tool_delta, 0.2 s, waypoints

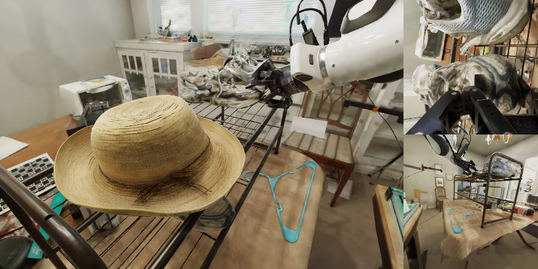R 149 197 556, -56 50 66, 52 83 -19, 40. Camera 550, -1 52 86, 100 2 0

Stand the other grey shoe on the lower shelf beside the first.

R500489488518503509460
